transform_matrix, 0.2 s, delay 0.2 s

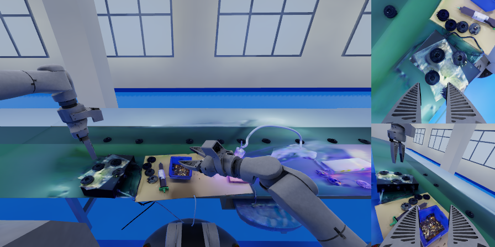R 274 21 170, 66 66 -36, 75 -59 30, 73. L 311 462 159, 4 -5 -100, -79 -61 0, 63. Base. Camera -243 25 602, 89 0 -46, 0 -100 0
right matrix: 0.014 0.753 0.658 0.274 0.470 -0.586 0.660 0.021 0.882 0.301 -0.362 0.170; gripper: 0.073
left matrix: 0.609 -0.793 0.040 0.311 -0.791 -0.610 -0.051 0.462 0.064 -0.001 -0.998 0.159; gripper: 0.063
base: 0.000 0.000 0.000

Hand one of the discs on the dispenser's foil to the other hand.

right matrix: 0.014 0.753 0.658 0.274 0.470 -0.586 0.660 0.020 0.882 0.300 -0.362 0.170
left matrix: 0.609 -0.792 0.040 0.311 -0.791 -0.610 -0.050 0.462 0.064 -0.001 -0.998 0.159
base: 0.003 0.000 0.000
